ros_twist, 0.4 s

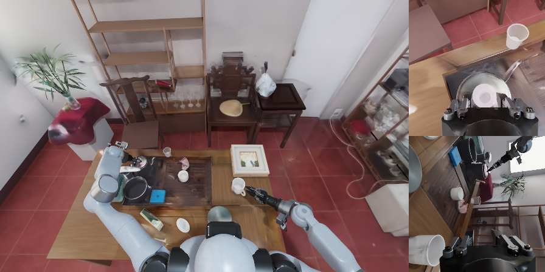R 392 -185 260, 59 76 -28, 23 18 96, 33. L 659 543 145, 43 -14 -89, -35 -94 -2, 42. Camera -55 37 1254, 65 2 -76, 1 -100 -2

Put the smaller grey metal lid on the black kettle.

right_twist: {linear: {x: 0.000, y: 0.000, z: 0.000}, angular: {x: 0.00, y: 0.00, z: 0.00}}
right_gripper: {position: 0.034}
left_twist: {linear: {x: -0.001, y: -0.001, z: -0.010}, angular: {x: -0.01, y: -0.01, z: 0.00}}
left_gripper: {position: 0.028}
